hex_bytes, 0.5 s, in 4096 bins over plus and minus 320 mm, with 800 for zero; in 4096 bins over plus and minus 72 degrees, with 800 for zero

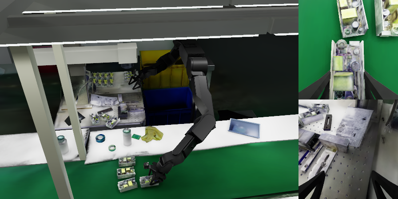R -141 1108 1813, -73 58 -36, -45 -1 89, 80. L 8 1208 963, -55 83 -11, -19 0 98, 49. Camera 1210, 0 56 83, 100 0 0

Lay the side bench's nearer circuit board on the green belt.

8008008008008008003227F1802817800800800F0D
